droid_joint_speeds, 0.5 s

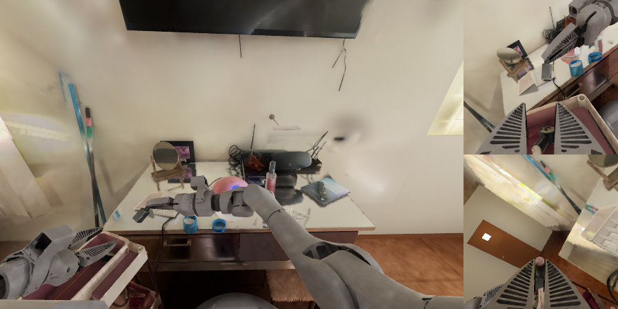R joints -55 9 -22 -62 41 -51 31, 284 313 163, 17 97 -19, 49 -25 -83, 16. L joints 142 27 -42 -133 -11 16 -31, 159 411 143, 85 -17 -50, -40 -82 -40, 55. Base. Camera -237 25 626, 89 0 -45, 0 -100 0

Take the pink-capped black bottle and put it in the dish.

[0.02, -0.06, -0.08, -0.01, 0.13, 0.03, -0.05, 0.99, -0.22, 0.03, 0.15, 0.27, -0.02, -0.34, -0.10, 0.53, 0.000, 0.000, 0.000]
